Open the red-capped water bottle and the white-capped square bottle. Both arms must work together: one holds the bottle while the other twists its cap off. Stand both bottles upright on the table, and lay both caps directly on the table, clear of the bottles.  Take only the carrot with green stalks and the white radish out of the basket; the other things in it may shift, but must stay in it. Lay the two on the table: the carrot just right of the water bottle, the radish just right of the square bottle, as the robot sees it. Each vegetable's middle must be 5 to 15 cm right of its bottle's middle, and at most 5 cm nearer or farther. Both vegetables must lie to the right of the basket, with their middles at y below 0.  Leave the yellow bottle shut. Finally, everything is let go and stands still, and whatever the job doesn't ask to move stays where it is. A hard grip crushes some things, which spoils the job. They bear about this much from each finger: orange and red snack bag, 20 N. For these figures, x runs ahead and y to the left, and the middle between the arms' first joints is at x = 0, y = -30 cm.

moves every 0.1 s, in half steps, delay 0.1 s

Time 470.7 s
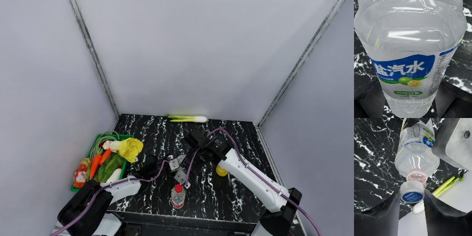C546 R517660335464592515423461550029 L504690344585530543534531411056

R500496503 L500506494
R499496504 L500506494
L499504496
L500502497
hold
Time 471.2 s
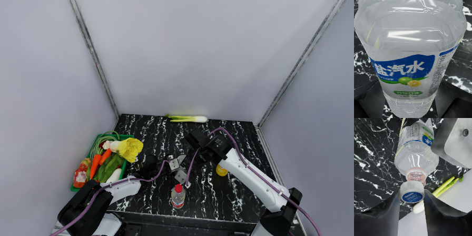C546 R517659335463592516423461550029 L504691344585531542533530411056

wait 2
R513500496497510500490 L490496510501490496490
R527500491494518500490 L478492524504478493490
R546512481489532500490 L465484539507464487490
R561526474484544498490 L454476550510454482490
R571548467479554495490 L447466560513448476490
R570558472477558494490 L444456565516446473490
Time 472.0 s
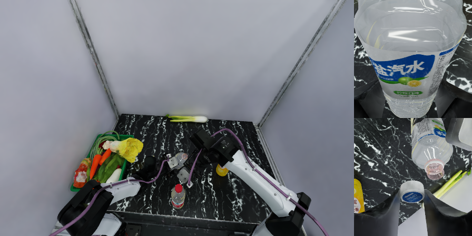C546 R522658333463591517430461560029 L501690348580528554546529416056

R567562477479560495490 L444450568519446471490
R565562479480562494490 L445452567520446469490
R565560479482562495490 L445460567519446471490
R564556477482562495490 L444466565519446471490
R564558477482562495490 L442472564519444471490
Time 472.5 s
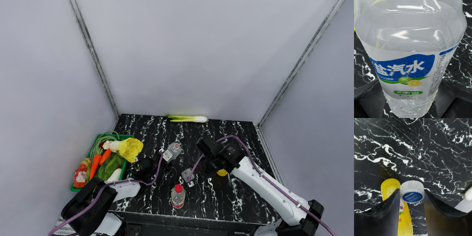C546 R536667327470594516455471585029 L493684360561511579574527439056

R564560477480562494490 L441474563516444471490
R561564477480560494490 L439482558515442472490
R560564476480560491490 L442484555513442471490
R556568474480560491490 L445486556512440472490
R550568474480560491490 L449486557512440472490
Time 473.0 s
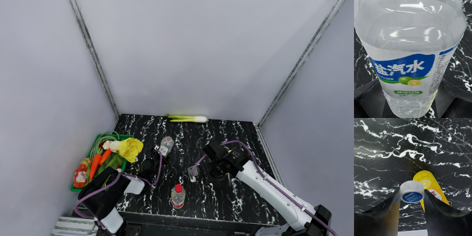C546 R546675322477596515486482597029 L483688370533504594592519467056

R544572474479560490490 L452490554510440473490
R539574474480560488490 L451498550509440475490
R534578475482560487490 L447510546506440475490
R532586475480560485490 L447518543505440476490
R532590478482562484490 L451524536503446477490
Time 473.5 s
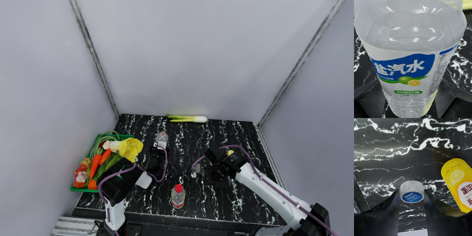C546 R552685318484598510517492598029 L476691380500501600600509500056

R530594479482562484490 L457530530500450480490
R529596478482562481490 L469528516502466484490
R527596479482562481490 L480528508503478489490
R527596479483560483490 L486520500503488494490
R529598478483560483490 L492508500504492496490
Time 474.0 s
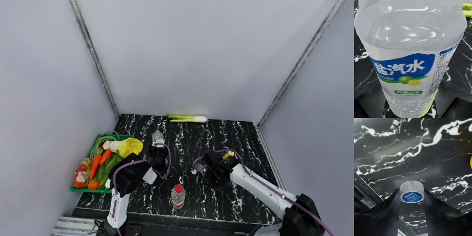C546 R555698315492600505548500588029 L471697384481502598598502519056

R527594479486552483490 L496506499
R523590481488546484490 L496506499
R519580485492532486490 L497506500500496500533
R517570486493520487490 L497506500500496500533
R517552486496512490490 L503492480500498500530
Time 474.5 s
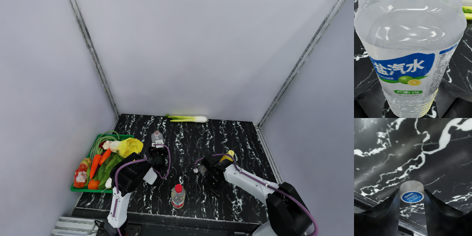C546 R556710313496600500566502575029 L471697384479502598598501521086

R517538486496508490490 L508474462
R520530483495506489490 L514454439501506499500
R522526482495506489490 L511436425503512500500
R523526481493506487490 L507430427503514500500
R523526481492506489524 L508436428501522501500
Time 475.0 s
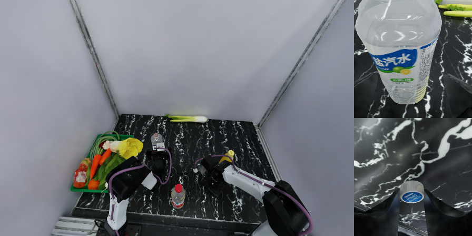C546 R556712314496600502568501574029 L474690374484500599599500516088

R520524481492504489524 L510450427497530506500
R514516486495502491523 L511464431494532508500
R504482493497504497500 L520460425494542508500
R497452497500506500500 L527458418494550508500
R483424497500518506500 L526466414493554513500
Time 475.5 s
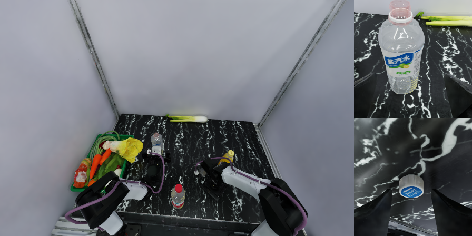C546 R559715311501600497570501572052 L476677361501497600600497499088

R468400498500530511500 L526474417493554513500
R465406501503530514500 L522500440490544515500
R461406491498536516500 L522522442487546521500
R459406481494540517500 L522532440485550522500
R464420482493534515500 L518534447488542520500
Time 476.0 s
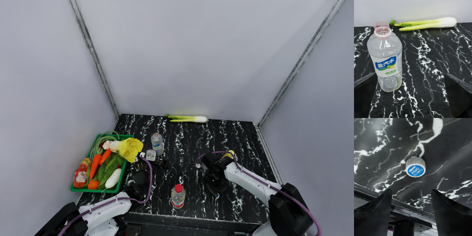C546 R555702311498600499582503557052 L480667350527496596596497472088

R458412482495536518500 L512526444491544517500
R457406478494540520500 L514530439490548518500
R462420481497534517500 L509538449488540517500
R458410482497538520500 L511532439490546515500
R455406477497542520500 L518538432488550517500
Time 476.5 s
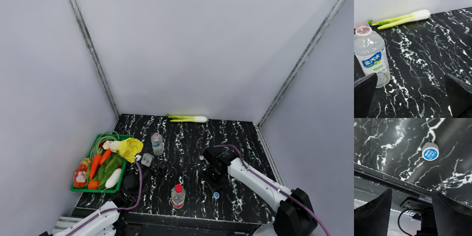C546 R550691310490600499593509536052 L481664342547496588588499452088

R459420481495532518500 L514546442488542517500
R457412481497536520500 L515540432490546515500
R455408477495540521500 L518544427490552515500
R450396476497546523500 L517544417488558517500
R445388475498550524500 L517538408490562515500
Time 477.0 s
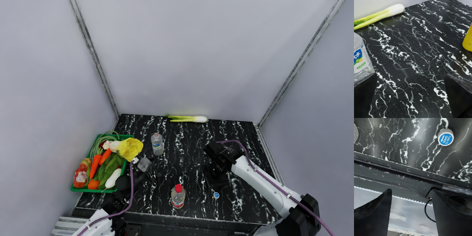C546 R543679309483599501598517512052 L481664332567500574574501433088

R450390474497552525500 L523540403490566515500
R452396474497554525500 L525540399488568514500
R458404474494554525500 L526536397490568513500
R457408475495554527500 L525530396491568511500
R458412477495554527500 L522524399494566508500
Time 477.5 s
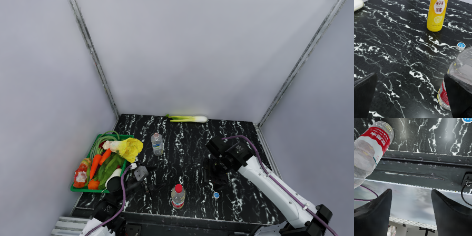C546 R536664307474596507594527480052 L484667318588506548548500412088

R462418478497550525500 L517516406496562507500
R468430481500540523500 L514510422499550504500
R473434484501534521500 L511504437500542503500
R476440487501530518500 L507504449500532500500
R479440490503528517500 L504504458500526500500
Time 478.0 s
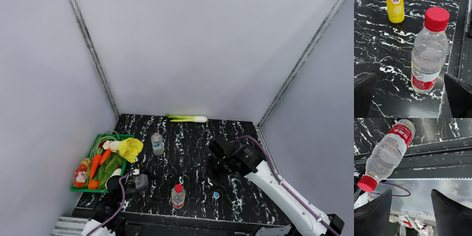C546 R531656305469594513583534455052 L487669306597508523523499403088

R482444490503524517500 L502504465499522501500
R487452490504516513500 L502504473500518503500
R489454491504514513500 L500504480500512503500
R489452491507514513500 L499502484500510500500
R489452491507516513500 L499504487499508501500
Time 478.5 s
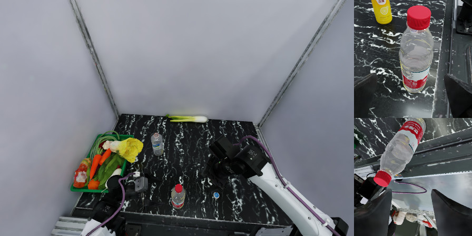C546 R528653305466593515574536444052 L487669303598509517517499401088

R489450491507516513500 L499504487499508501500
R490454493508510511500 L499504490499506501500
R494460494508506509500 L497502491
R496466493508500509500 L499500496
R499468493508498509500
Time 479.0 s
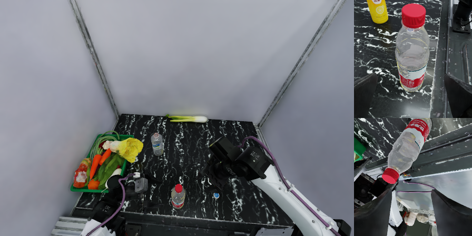C546 R527651305466592518569538438052 L487670302599509514514499401088

R497468491508496509500
R497468491510496507500
R496470493508496506500
R497480494504498504500
R500494497
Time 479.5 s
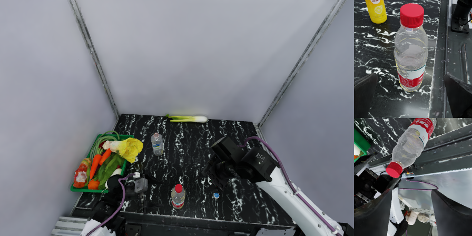C546 R527646304462590521568543441052 L487670302599509513513499401088

R501504499
R501506501
R500506500
R499504501
R499504501
R500504503
R500504503
R499504501
R497504500
R500504500
R499504501
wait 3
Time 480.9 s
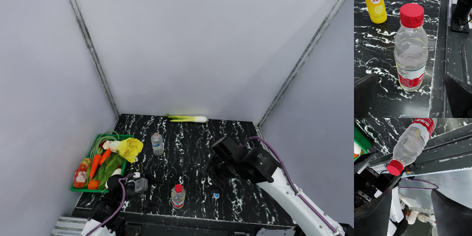C546 R527646304463590521568542440052 L487670302599509513513499401088

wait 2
L511512506501502499500
L525524512
L535540513501508496500
L541556511499512496500
L537556512500516494500
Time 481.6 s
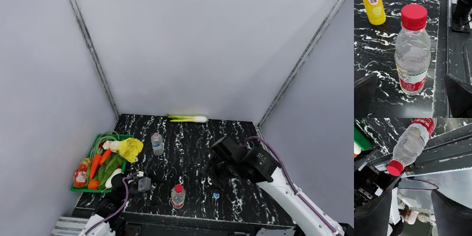C546 R527646304463590521568542440052 L491674303599510509509497400088

L537544509504518493500
L535534502509522492500
L536530491513528490500
L533530485513530490500
L533530482514534489500
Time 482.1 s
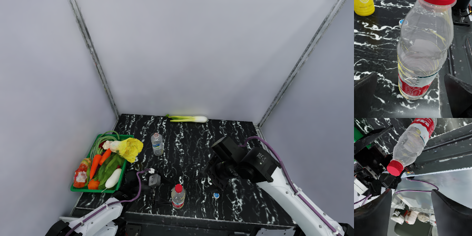C546 R527646304463590521568542440052 L498686307599510499500492400088

L527526479514532489500
L524516479514530489500
L524502479519524488500
L527498482519520488500
L529500484516516490500
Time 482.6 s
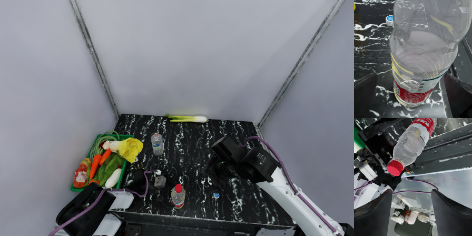C546 R527646304463590521568542440052 L503693306599509486486492401088

L530504485511510492500
L521496488510506493500
L513492493509504495500
L506488497507500496500
L503490497
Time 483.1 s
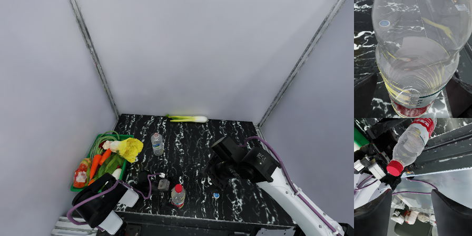C546 R527646304463590521568542440052 L507694304598507482482496402088

L503492494
L502492493
L502494493503502497460
L500494494503502497460
L499498496501500499460
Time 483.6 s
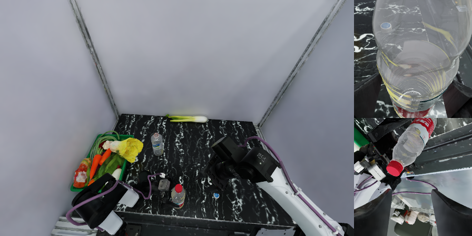C546 R527646304463590521568542440052 L508693304598506482482498402055

L497500494499500499460
L499482496500498500460
L500464497500496503460
L507458504507490507490
L511466514510484513490
